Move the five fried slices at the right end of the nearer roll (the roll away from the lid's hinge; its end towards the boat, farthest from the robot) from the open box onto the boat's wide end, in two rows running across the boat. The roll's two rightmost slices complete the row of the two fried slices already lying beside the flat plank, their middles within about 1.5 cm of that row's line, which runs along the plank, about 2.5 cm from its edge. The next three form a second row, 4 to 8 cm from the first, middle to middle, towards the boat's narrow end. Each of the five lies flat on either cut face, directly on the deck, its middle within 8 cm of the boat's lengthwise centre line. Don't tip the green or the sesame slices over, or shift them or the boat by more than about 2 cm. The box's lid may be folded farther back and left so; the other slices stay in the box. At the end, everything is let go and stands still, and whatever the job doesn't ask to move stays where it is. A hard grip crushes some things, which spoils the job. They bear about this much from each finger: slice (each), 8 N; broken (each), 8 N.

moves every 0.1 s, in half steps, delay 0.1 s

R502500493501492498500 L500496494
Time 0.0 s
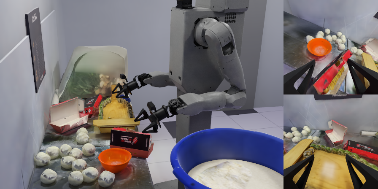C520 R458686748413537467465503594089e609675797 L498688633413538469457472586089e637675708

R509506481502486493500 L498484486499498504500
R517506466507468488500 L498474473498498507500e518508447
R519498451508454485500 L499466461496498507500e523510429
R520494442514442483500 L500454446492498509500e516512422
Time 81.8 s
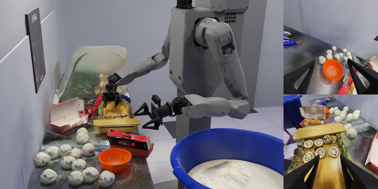C520 R453700734498555416400505506069e538657847 L497664599410519461457472586089e633681680

R521444523524484510511
R520462517519488507500
R512476513512494505500
R507490504505498503500
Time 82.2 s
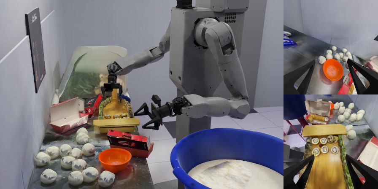C520 R455689737501566425400499498089e532648854 L497664599410519461457472586089e633681680

R505500503
hold
hold
hold
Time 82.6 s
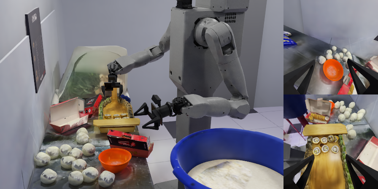C520 R456688737501567426400499497089e532647855 L497664599410519461457472586089e633681680

hold
hold
hold
hold
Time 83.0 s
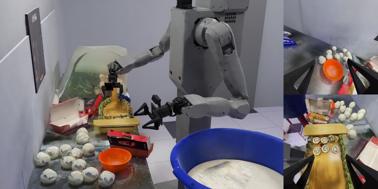C520 R456688737501567426400499497089e532647855 L497664599410519461457472586089e633681680

hold
hold
hold
hold
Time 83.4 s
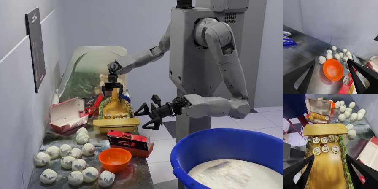C520 R456688737501567426400499497089e532647855 L497664599410519461457472586089e633681680

hold
hold
hold
hold
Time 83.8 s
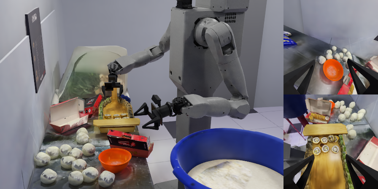C520 R456688737501567426400499497089e532647855 L497664599410519461457472586089e633681680

done
